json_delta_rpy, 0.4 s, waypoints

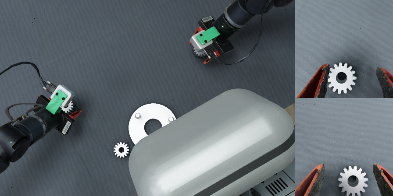R 341 -214 50, -3 59 -81, 100 4 -1, 60. L 392 175 49, 22 -54 -81, -93 -37 0, 59. Camera 169 62 1031, 13 -8 -99, -51 -86 0

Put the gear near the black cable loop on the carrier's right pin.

{"right": {"position": {"x": 9.6, "y": -13.8, "z": -4.8}, "rotation": {"roll": -0.8, "pitch": -0.4, "yaw": 1.2}, "grip": 0.65}, "left": {"position": {"x": 7.8, "y": 11.0, "z": -5.3}, "rotation": {"roll": 0.9, "pitch": 0.2, "yaw": 1.0}}}
